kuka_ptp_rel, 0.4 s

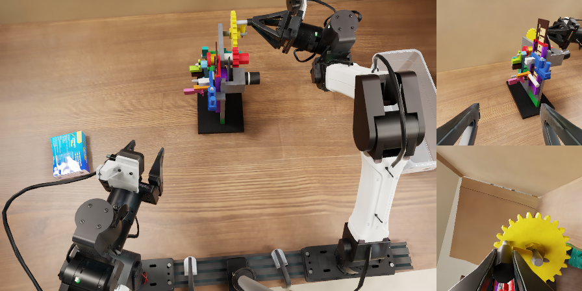R joints 1 127 78 62 -68 87, 515 -81 232, 35 93 9, 26 -1 -97, 15. L joints -20 8 18 -17 0 0, 217 170 243, 93 -34 -14, -34 -94 0, 57. Camera -41 47 891, 37 -2 -93, -8 -100 -1

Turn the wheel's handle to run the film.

R: PTP_REL {A1 -0.19, A2 2.56, A3 2.86, A4 -0.82, A5 -0.44, A6 -0.02}
R: GRIP(9.6)
L: GRIP(57.5)
